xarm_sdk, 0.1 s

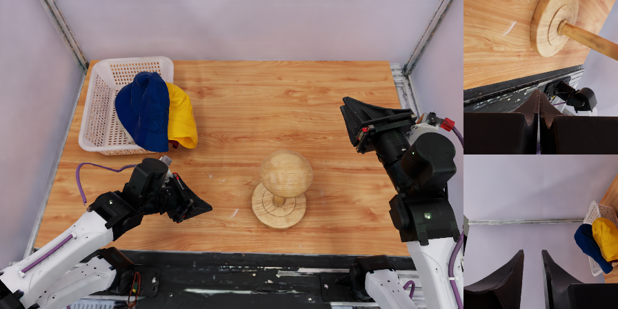R 273 -214 401, 96 26 0, -1 1 -100, 20. L 162 87 134, 40 -64 -65, 33 -56 76, 0. Camera -161 -6 962, 50 3 -87, 3 -100 -2
right.set_servo_cartesian([273.2, -214.0, 400.7, -90.2, 0.5, -74.7])
right.set_gripper_position(196)
left.set_servo_cartesian([162.3, 87.3, 134.5, 130.6, -0.7, 31.3])
left.set_gripper_position(0)

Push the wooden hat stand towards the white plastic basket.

right.set_gripper_position(194)
left.set_servo_cartesian([150.9, 31.3, 161.2, 120.2, 2.4, 25.1])
left.set_gripper_position(2)
